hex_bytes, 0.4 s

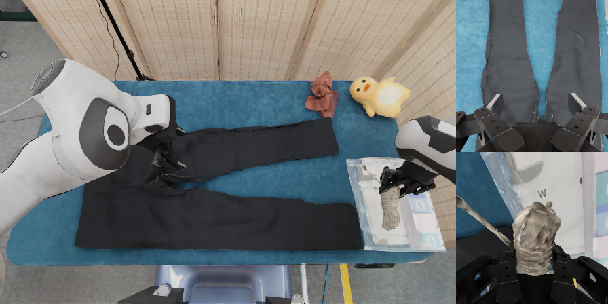R 495 725 168, -11 95 -30, 96 3 -28, 38. L -117 581 243, 43 90 3, 8 0 -100, 85. Camera 852, 0 93 38, 100 0 0

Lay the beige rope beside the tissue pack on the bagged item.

8C983AA2080A80280CFF680080080080080080000B
